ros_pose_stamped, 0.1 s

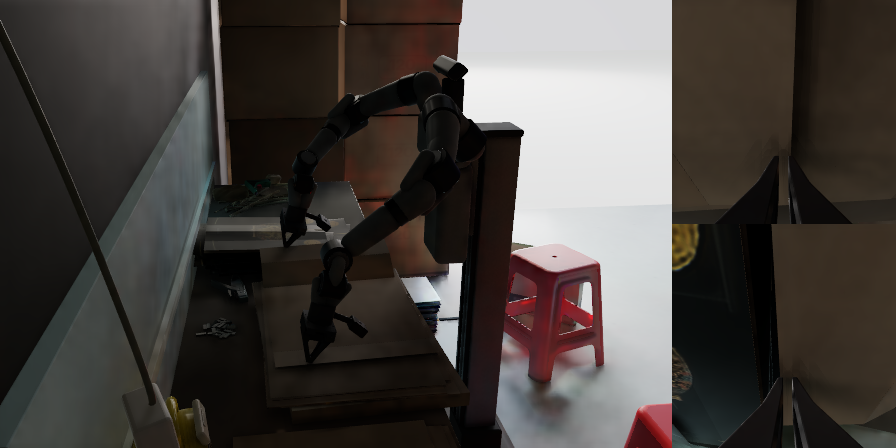R 437 -96 121, 27 -18 -94, -6 98 -21, 6. L 405 459 64, 25 8 -97, -6 100 6, 6. Camera 485 1799 872, -10 -93 -34, -99 10 0
right_pose: {position: {x: 0.4365, y: -0.0965, z: 0.1206}, orientation: {x: -0.042, y: 0.985, z: -0.099, w: 0.135}}
right_gripper: {position: 0.0057}
left_pose: {position: {x: 0.4049, y: 0.4585, z: 0.0644}, orientation: {x: -0.024, y: 0.991, z: 0.035, w: 0.125}}
left_gripper: {position: 0.0058}

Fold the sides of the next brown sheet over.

right_pose: {position: {x: 0.4373, y: -0.0874, z: 0.1302}, orientation: {x: -0.043, y: 0.984, z: -0.107, w: 0.139}}
right_gripper: {position: 0.0000}
left_pose: {position: {x: 0.4101, y: 0.4452, z: 0.1063}, orientation: {x: -0.016, y: 0.987, z: 0.091, w: 0.130}}
left_gripper: {position: 0.0000}
